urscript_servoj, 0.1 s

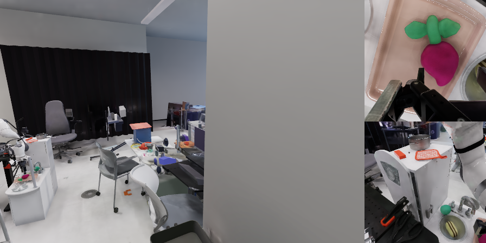R joints -32 74 -5 -76 14 148 -78, 532 -398 -283, -1 4 -100, -52 85 4, 71. Camera 1527 -2984 790, 36 91 -22, 93 -36 0
servoj([-0.5659, 1.2985, -0.0944, -1.3306, 0.2402, 2.5850, -1.3550])
rq_move(49)

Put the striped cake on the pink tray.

servoj([-0.5283, 1.2743, -0.1368, -1.3621, 0.3010, 2.5251, -1.1413])
rq_move(51)
